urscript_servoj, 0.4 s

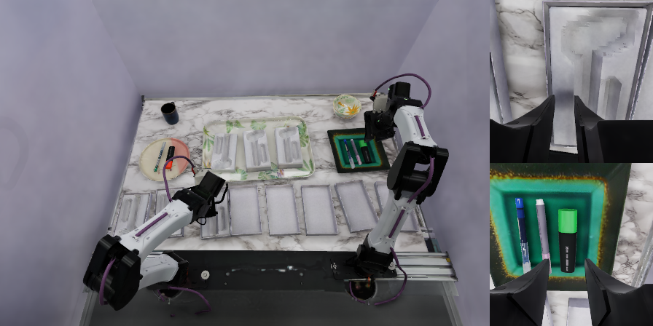R joints -16 119 103 -52 -7 -16, 446 -423 98, 40 1 -92, 2 -100 0, 39. L joints -35 68 38 -39 -20 -34, 209 212 52, 47 9 -88, 8 -100 -6, 22. Camera -151 58 962, 51 1 -86, -4 -100 -3
servoj([-0.2859, 2.0697, 1.8035, -0.9047, -0.1219, -0.2843]) # right
rq_move(136) # right
servoj([-0.6081, 1.1918, 0.6702, -0.6769, -0.3564, -0.6013]) # left
rq_move(189) # left

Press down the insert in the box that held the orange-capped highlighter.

rq_move(135) # right
servoj([-0.6030, 1.2268, 0.5887, -0.6236, -0.3234, -0.5765]) # left
rq_move(241) # left
